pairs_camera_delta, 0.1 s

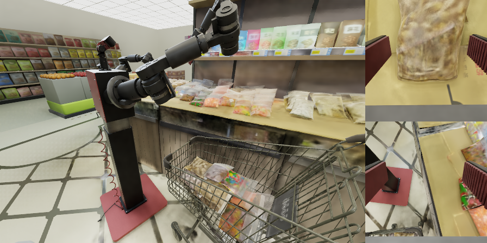R 15 -384 931, -44 55 71, 69 -29 66, 83. L -199 -446 1621, 36 54 76, 81 22 -54, 84. Camera 360, 0 -91 -40

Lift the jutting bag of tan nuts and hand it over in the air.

R: position x=+0 y=+0 z=+0 grip=+2 | L: position x=+5 y=+10 z=+10 rotation rx=-0.1 ry=+0.1 rz=+0.6 grip=+2
